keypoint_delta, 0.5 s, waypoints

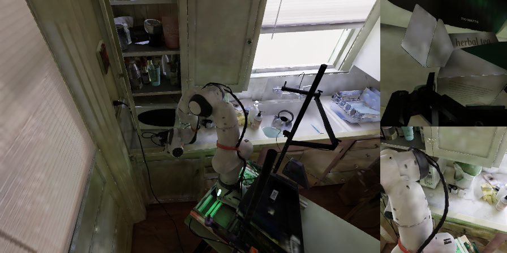R -169 1131 1082, -28 48 83, 95 0 32, 87. Camera 1197, 0 69 73, 100 0 0

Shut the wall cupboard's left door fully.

R505477410492493499501505499
